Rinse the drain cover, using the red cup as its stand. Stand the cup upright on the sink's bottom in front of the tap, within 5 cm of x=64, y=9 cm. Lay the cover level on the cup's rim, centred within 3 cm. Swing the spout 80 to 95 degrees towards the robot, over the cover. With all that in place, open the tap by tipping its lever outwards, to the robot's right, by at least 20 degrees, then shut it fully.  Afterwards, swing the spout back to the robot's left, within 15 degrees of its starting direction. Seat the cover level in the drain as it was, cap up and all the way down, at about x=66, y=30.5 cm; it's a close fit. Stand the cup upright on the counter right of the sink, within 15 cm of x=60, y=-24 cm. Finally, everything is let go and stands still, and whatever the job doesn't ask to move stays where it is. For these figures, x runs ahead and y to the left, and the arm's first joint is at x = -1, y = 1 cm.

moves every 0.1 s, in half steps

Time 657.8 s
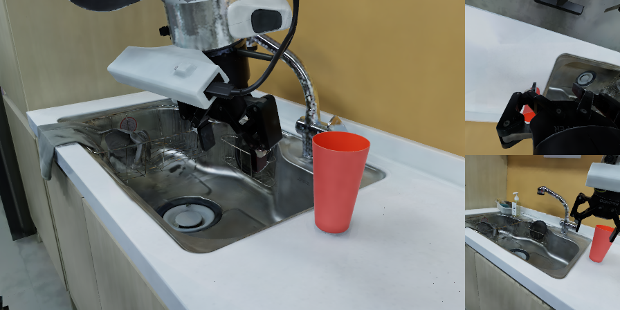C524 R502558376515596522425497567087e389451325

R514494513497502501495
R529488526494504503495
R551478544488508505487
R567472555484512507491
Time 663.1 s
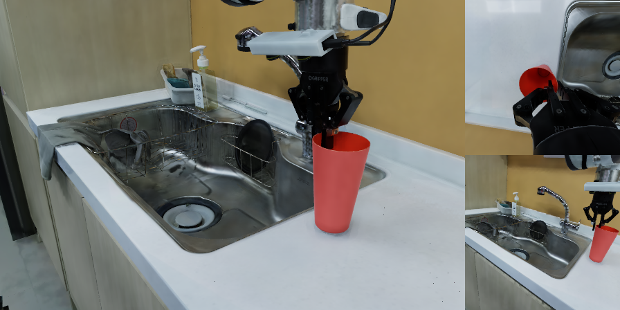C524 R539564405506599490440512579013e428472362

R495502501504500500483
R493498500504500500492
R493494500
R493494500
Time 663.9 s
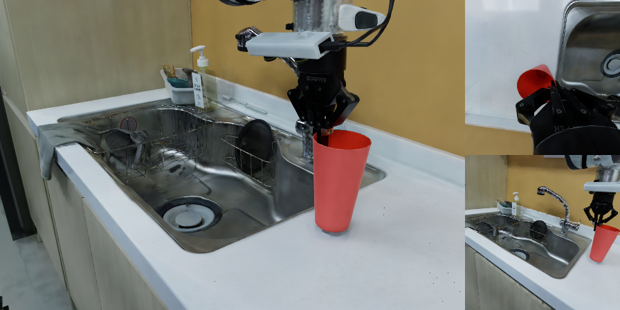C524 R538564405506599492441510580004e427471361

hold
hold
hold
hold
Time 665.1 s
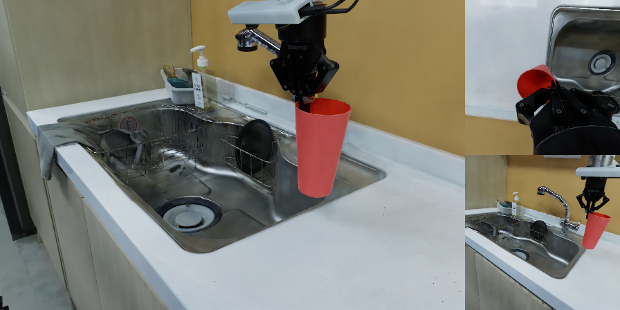C524 R530553416507600496438508578004e422467361

R424496560492506502496
R425502553490506501496
R425500549491508499496
R444496528491508499496
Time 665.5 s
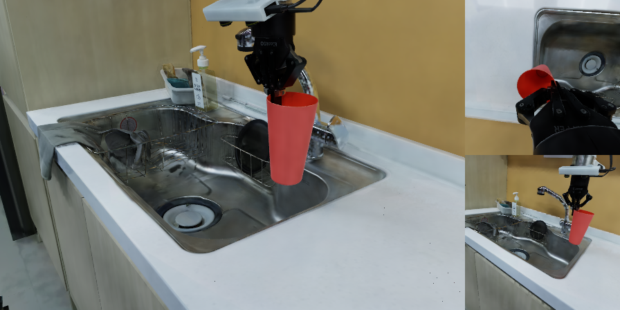C524 R520554428506600495437507577004e419466363

R444500528492508498496
R442506531492508498496
R436512542492508498496
R435524548492506498496
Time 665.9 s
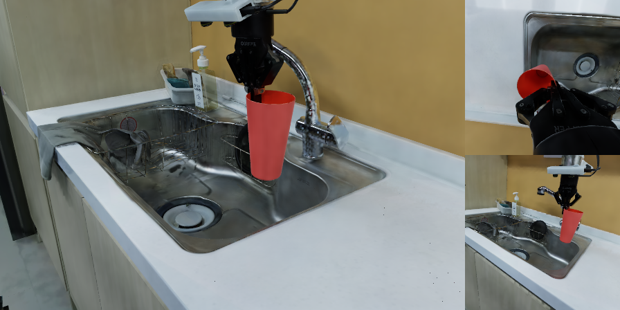C524 R511555435505600494437507578004e416466364

R438536550491506495496
R446546549492506493496
R456560544492508493496
R465572540492508493496
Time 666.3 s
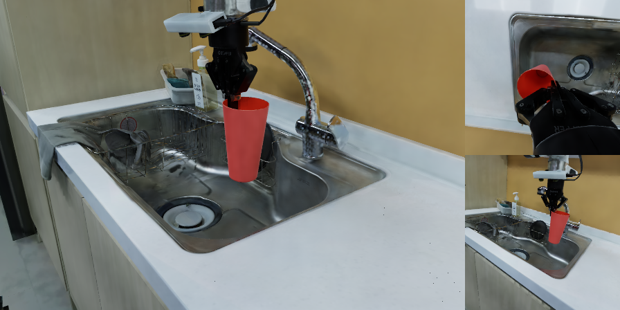C524 R501562443505600493437508577004e414466367

R476582537491508492496
R483590534492506490496
R487594534492506490496
R487594534492506490496
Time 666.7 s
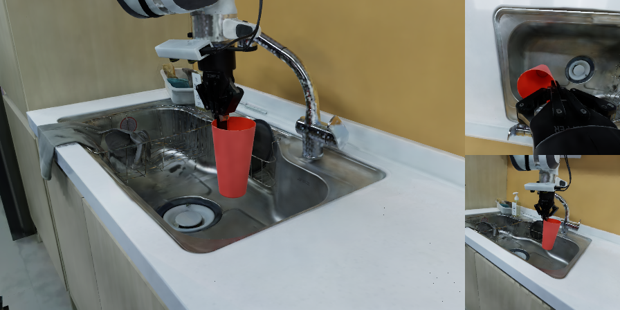C524 R496574449506599492438510578004e414469371

R496566523492506493496
R498568520493506492496
R501572519493506492496
R500584521493506492496
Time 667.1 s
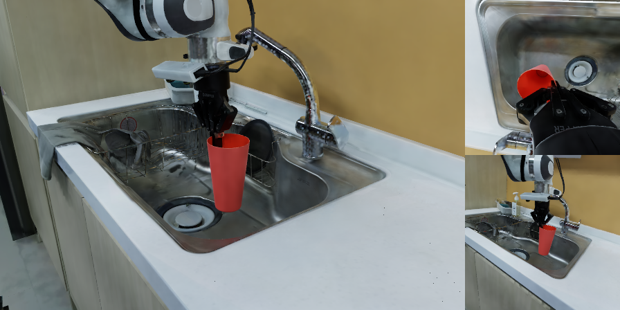C524 R493584452506599490438511578004e415472376

R499598518493506492496
R504604514493506492496
R507598508493506492496
R511588504494506494496
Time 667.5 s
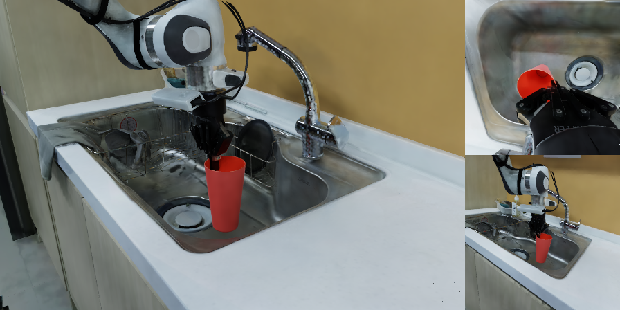C524 R492599453507599489438513578004e417477381

R512574503494504494496
R512560503497504494496
R513538505497504494496
R511532504497506494496
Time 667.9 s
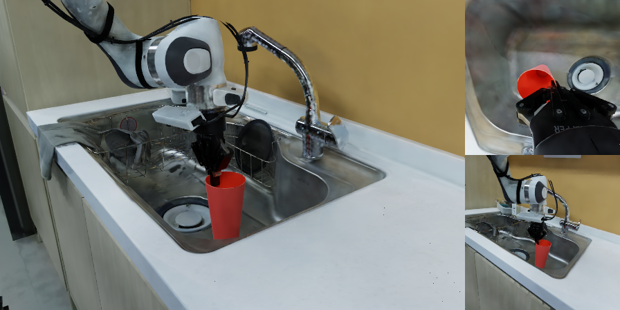C524 R492607453507599489438513577004e419481384

R511530504496506495496
R511530504496506495496
R511526504496506495496
R512526507499506495496
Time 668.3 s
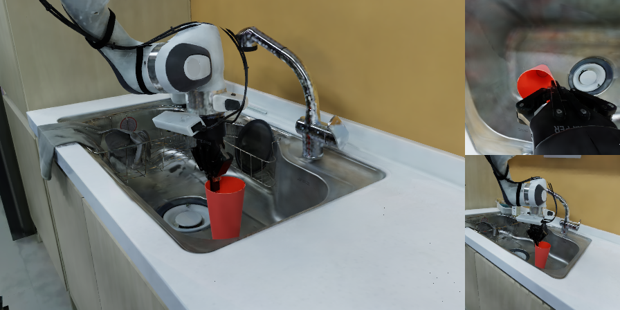C524 R492610453507599488438514577004e419482384

R512526507499506495496
R512528507499504495496
R510530506496504495496
R509526505496506495496
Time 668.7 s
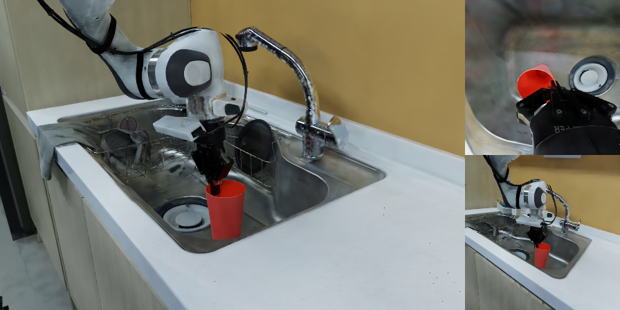C524 R492612453508599489438514577004e420484385

R510518506498506496496
R512512507498506496496
R512508507498506496496
R512508507498506496496
